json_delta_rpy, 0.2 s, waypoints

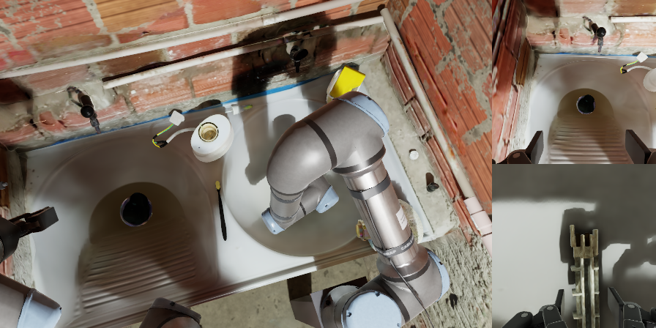R 430 -290 -204, -3 -4 -100, 43 -90 3, 52. L 372 335 454, 45 -2 -89, 1 -100 2, 88. Camera 118 -20 1201, 30 -9 -95, -28 -96 0

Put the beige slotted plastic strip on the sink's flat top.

{"right": {"position": {"x": 1.8, "y": 0.7, "z": -8.9}, "rotation": {"roll": 0.0, "pitch": -0.1, "yaw": 0.0}}}
